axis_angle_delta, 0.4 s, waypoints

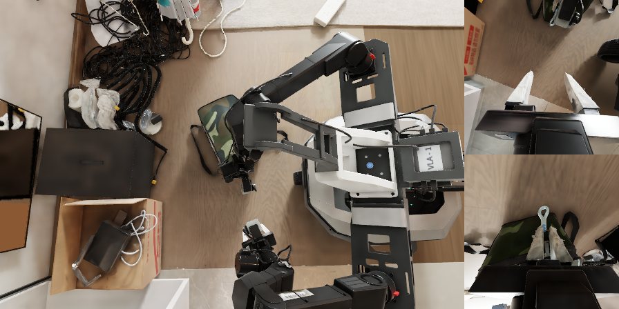R 307 -14 110, 15 5 -99, 96 22 15, 10. L 252 210 276, 19 -46 -87, -93 -37 0, 59. Camera 328 113 1193, 0 -18 -98, -100 -1 0

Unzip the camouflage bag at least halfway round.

right position: -0.5 0.2 -0.2; rotation: -0.67 0.36 0.65 1.6; gripper: 2.2
left position: 0.0 0.0 0.0; gripper: 6.0
